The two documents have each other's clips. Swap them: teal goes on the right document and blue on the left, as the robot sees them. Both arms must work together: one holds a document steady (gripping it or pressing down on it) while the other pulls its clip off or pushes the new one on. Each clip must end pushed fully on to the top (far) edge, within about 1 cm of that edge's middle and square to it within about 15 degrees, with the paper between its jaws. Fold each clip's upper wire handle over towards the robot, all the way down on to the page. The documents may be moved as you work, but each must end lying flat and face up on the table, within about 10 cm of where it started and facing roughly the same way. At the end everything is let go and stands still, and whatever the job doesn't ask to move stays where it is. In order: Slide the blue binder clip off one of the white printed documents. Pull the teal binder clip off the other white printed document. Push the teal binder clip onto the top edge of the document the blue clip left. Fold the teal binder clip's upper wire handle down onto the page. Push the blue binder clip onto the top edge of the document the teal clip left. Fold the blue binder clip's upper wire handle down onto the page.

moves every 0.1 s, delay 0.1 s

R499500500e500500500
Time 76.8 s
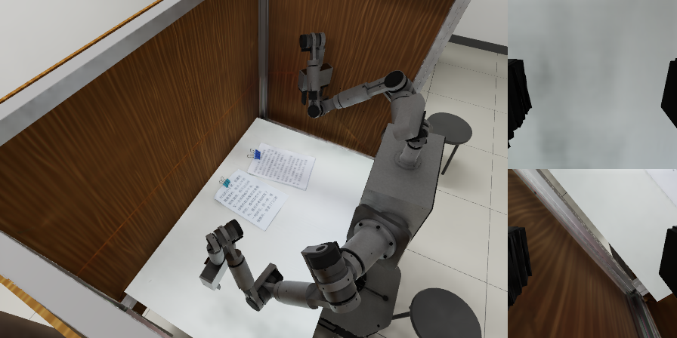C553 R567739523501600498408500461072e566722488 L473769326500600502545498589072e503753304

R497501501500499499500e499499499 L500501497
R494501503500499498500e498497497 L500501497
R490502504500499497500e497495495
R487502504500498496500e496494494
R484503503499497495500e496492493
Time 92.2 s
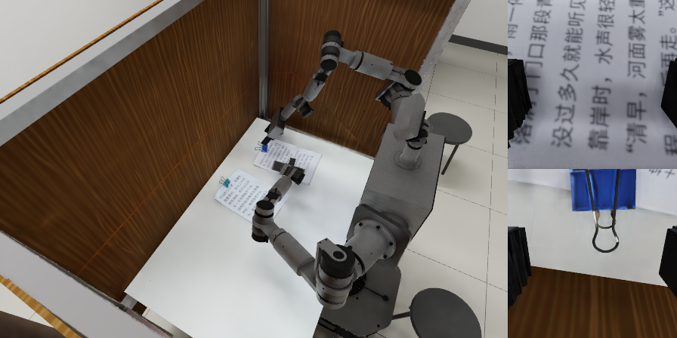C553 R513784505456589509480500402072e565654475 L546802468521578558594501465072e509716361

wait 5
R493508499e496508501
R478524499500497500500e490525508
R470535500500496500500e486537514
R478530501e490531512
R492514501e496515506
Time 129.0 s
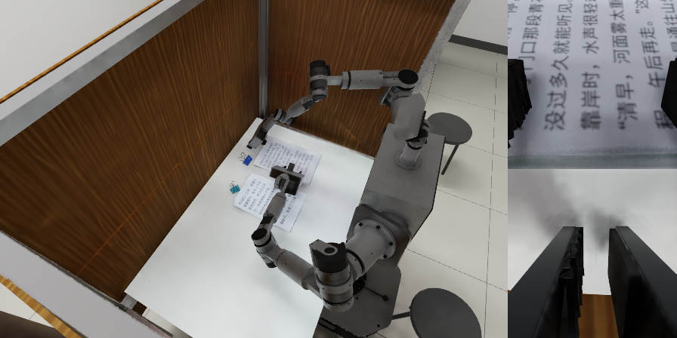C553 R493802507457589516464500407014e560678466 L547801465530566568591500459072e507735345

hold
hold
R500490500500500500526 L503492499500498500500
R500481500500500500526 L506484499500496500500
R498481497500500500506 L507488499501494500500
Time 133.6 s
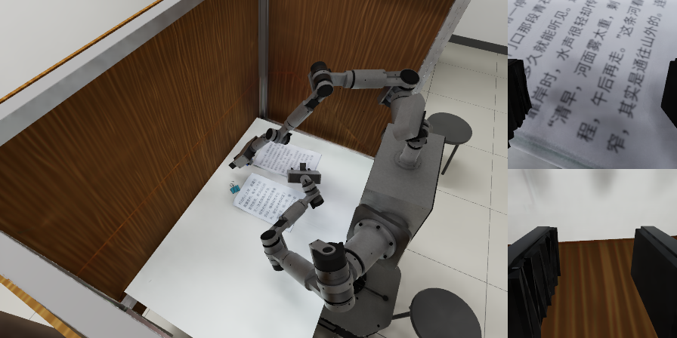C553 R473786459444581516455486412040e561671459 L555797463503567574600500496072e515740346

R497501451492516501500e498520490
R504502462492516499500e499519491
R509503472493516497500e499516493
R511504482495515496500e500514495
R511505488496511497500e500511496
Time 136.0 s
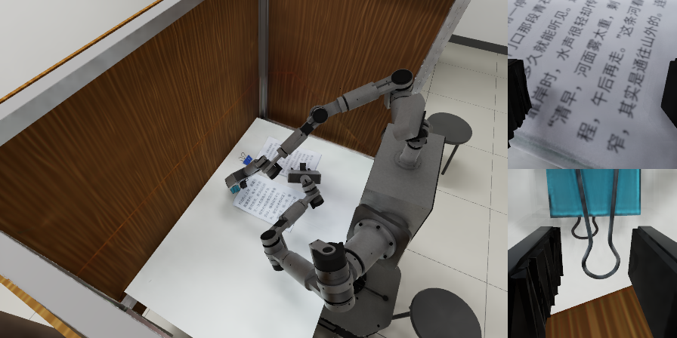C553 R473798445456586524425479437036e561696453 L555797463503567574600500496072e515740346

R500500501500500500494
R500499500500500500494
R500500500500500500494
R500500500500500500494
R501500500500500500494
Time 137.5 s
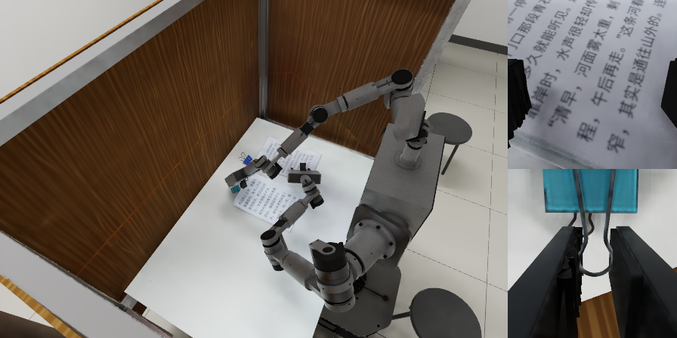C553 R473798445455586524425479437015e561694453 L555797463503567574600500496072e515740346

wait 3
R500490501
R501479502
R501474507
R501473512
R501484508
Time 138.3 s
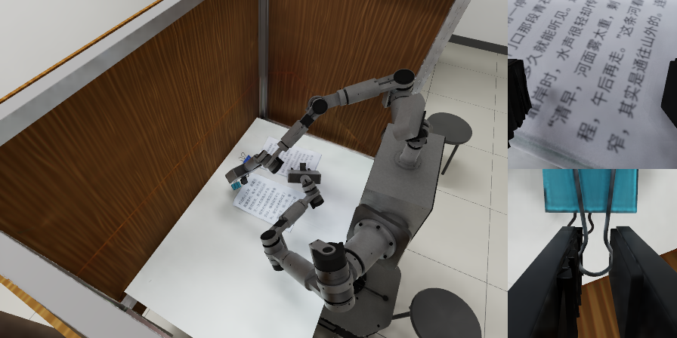C553 R474789447456586524425479437015e560687456 L555797463503567574600500496072e515740346

R499494503
hold
hold
hold
hold
hold
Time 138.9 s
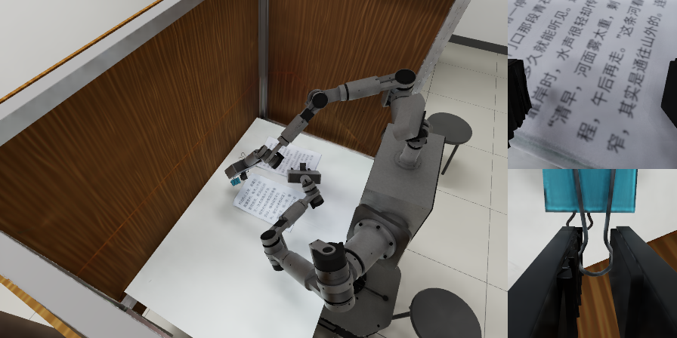C553 R473787448455586524425479437015e559682458 L555797463503567574600500496072e515740346

hold
hold
hold
R499500499500499500500e500499500
R497499496500496501500e501497499
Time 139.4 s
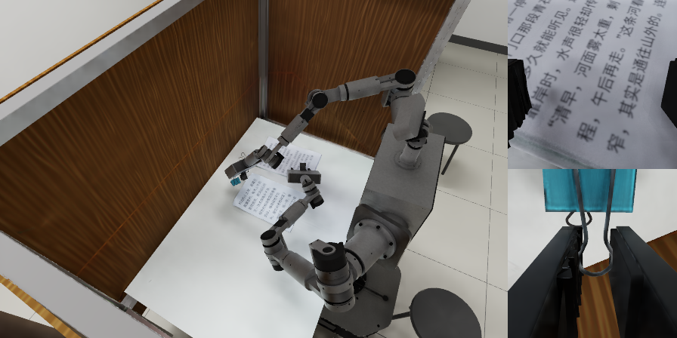C553 R473787448455586524426479437015e559682458 L555797463503567574600500496072e515740346

R495498493500492503500e501493498
R494498493501489504500e502489497
R495498495501487504500e503488496
R498499498501486503500e503486496
R501499506502486502500e504484497
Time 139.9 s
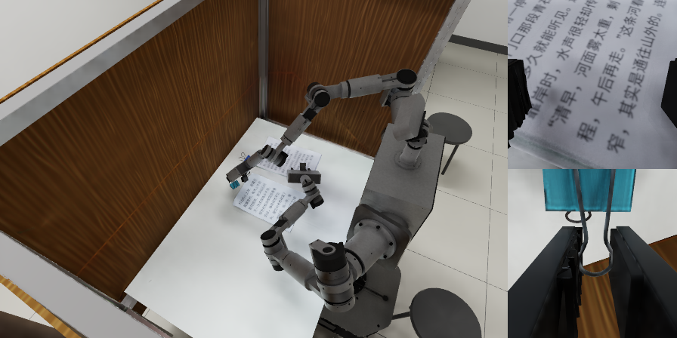C553 R472788444446583513442475422015e560677456 L555797463503567574600500496072e515740346

R505500514502487501500e504483497
R508499525502488499500e505482497
R511496534502490498500e505482497
R512492542502493498500e506482498
R514488548502495498500e506482499
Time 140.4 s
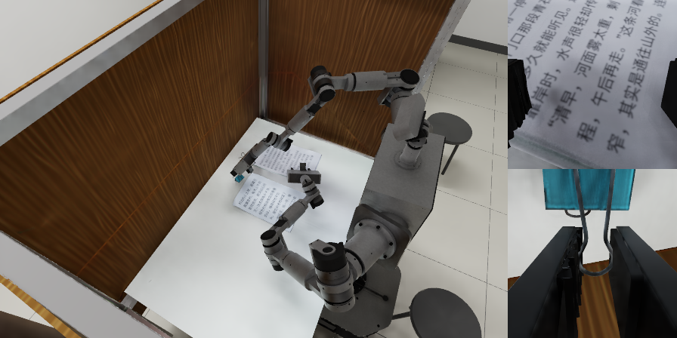C553 R477787457447584504459478412015e563668455 L555797463503567574600500496072e515740346

R515484550501497498500e507484497
R514481550501499498500e506485499
R512480544e505487501
R510480538500501499500e504489501
R508484528e503492500
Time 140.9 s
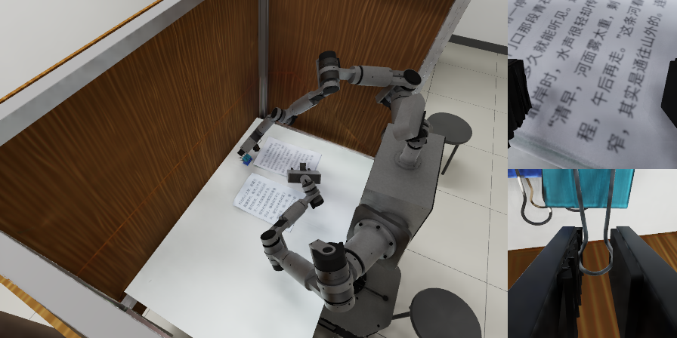C553 R484779480450586502459479411015e565661455 L555797463503567574600500496072e515740346

R504489517e502495500
R502496507e501498500
hold
hold
hold
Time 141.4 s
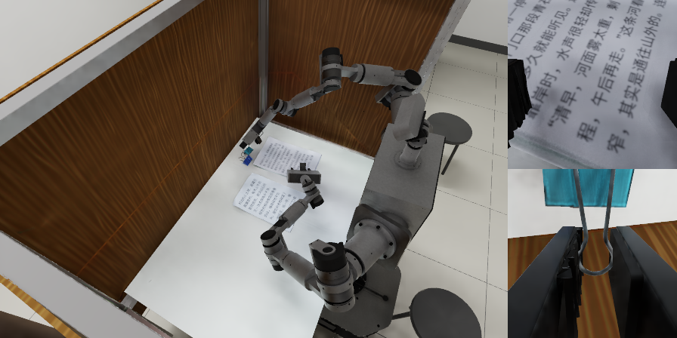C553 R486776485450586503459479411015e565661457 L555797463503567574600500496072e515740346

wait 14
R500502507500499499500e498502505
R502507524499494499500e493510516
R506512544499489499500e488519528
R511514555501487500500e488524535
R512511551501487501500e491523533
R510507535501491501500e494517523
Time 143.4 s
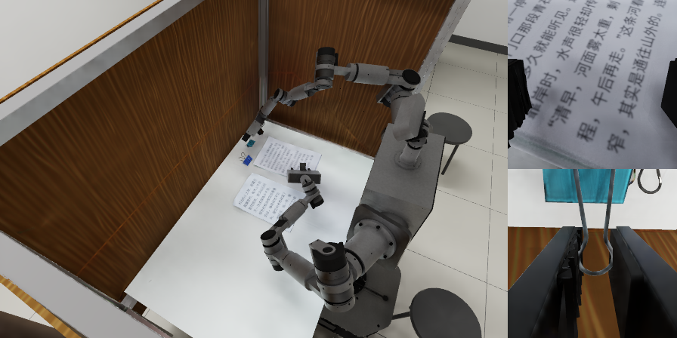C553 R489780504450586492478479405015e562667467 L555797463503567574600500496072e515740346

R505503516501497500500e498507509
R501501503
hold
hold
hold
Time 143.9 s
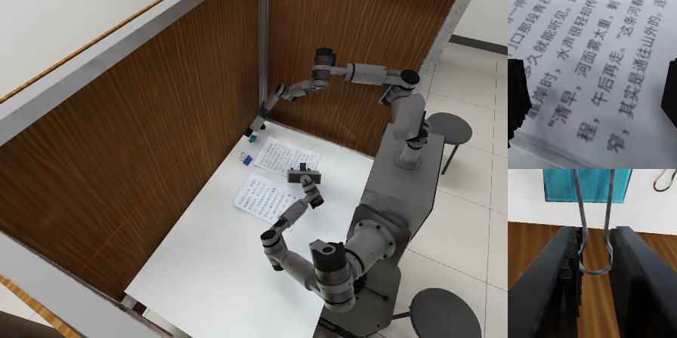C553 R490781509450586492480480404015e560671471 L555797463503567574600500496072e515740346

R500506500
R499512501
R500514501
R500514500
R500509500 Le495493504
R502508500 Le494492505
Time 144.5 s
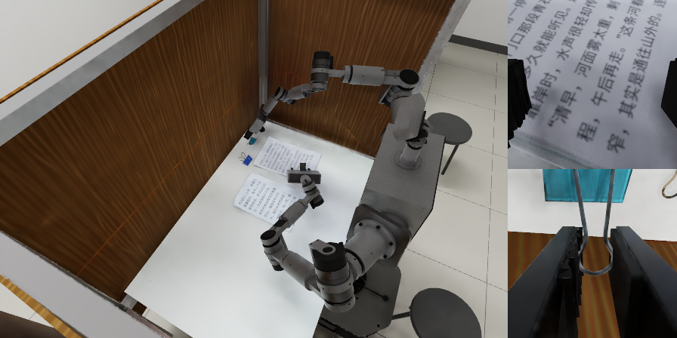C553 R490787509451586491480479404015e560675472 L556797463503567574600500496072e514739347

R502509499
R502509499
R502508499 L500503500
R502507499 L500505500
R503506498 L500505500e497494504
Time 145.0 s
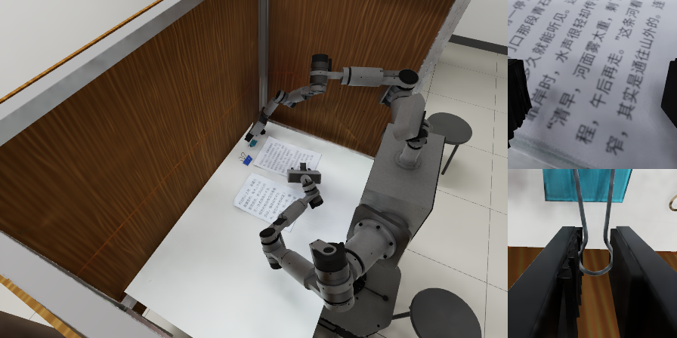C553 R491791509450586492480479404015e559677472 L555797463503567574600501495072e513738348

R503506499 L500504500e496493505
R502506499 L499503500
R502505499 L500504500
R501505499 L500504500
R501504500 L500503499
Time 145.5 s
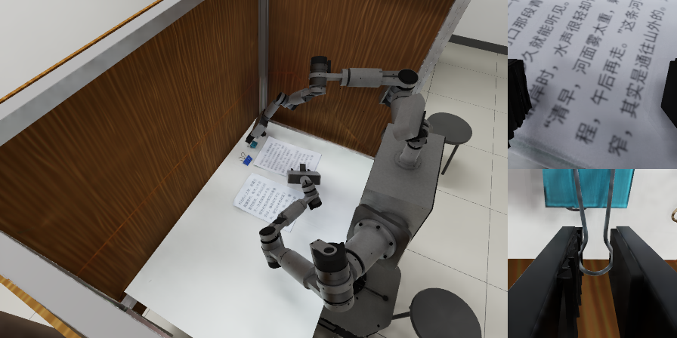C553 R492793508450586492480479404015e559679472 L555799463503567574600501495072e513737348

R502504500 L500503499e497494504
R501504499 L500503500e496493505
R501503499
R501502500 L499501500
R500502500 L499502500
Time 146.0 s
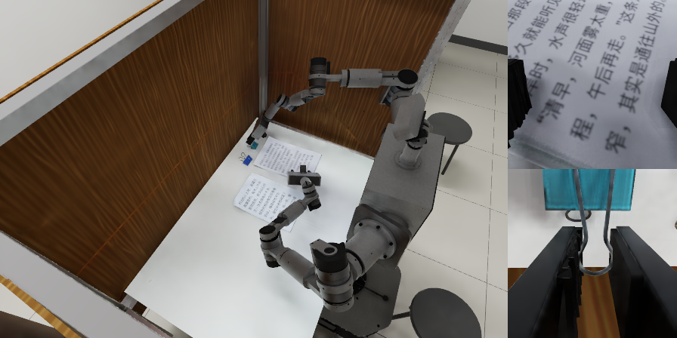C553 R492795508450586492481479404015e559680472 L556800463503567574600500495072e513736349

R501503500 L500502500
R501503500 L500502500
R500503499 L500502500
R500502499 L500502499e497493505
R501502500 L500502499e496492505
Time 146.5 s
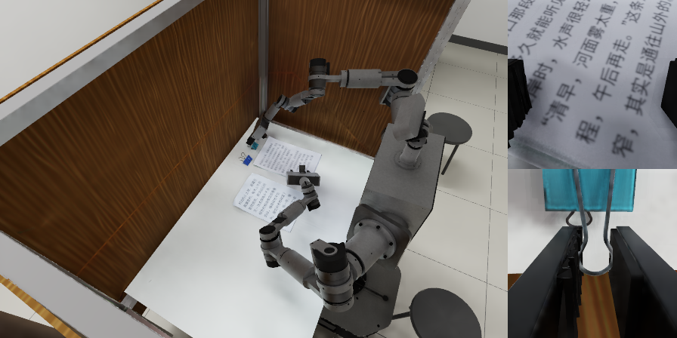C553 R492796508450586492481479404015e559681472 L555801463503567574600500496072e513736349

R501503500 L499503500
R501503500 L499502500
R501502500 L500502500
R500502500 L500502500
R500502500 L499502499
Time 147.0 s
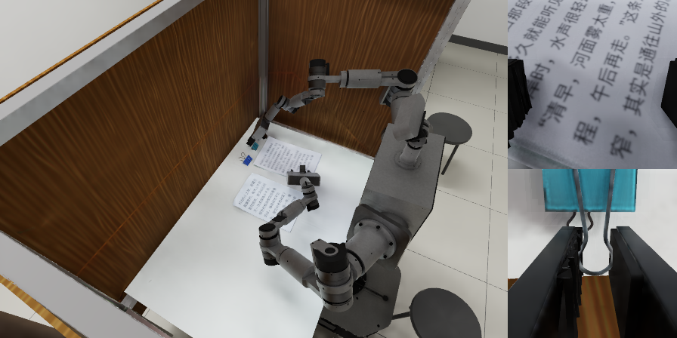C553 R493798508450586492481479404015e559682472 L556801463503566575600500495072e512735350

hold
hold
hold
hold
R500501500500500500515
R500502500500500500515
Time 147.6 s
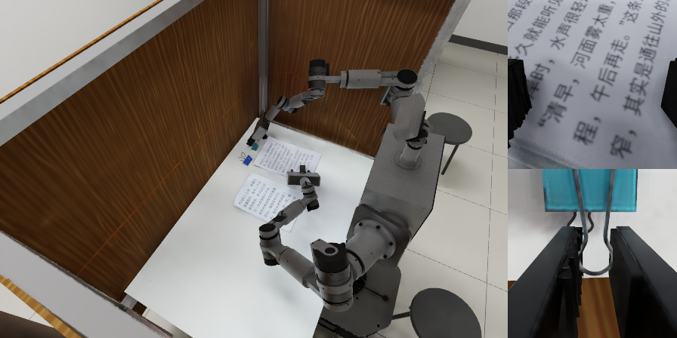C553 R493798508450586492481479404025e559683472 L556801463503566575600500495072e512735350

R500502500500500500505
hold
R500500500503503498500
R501500501507507497500
R499498499509507497500
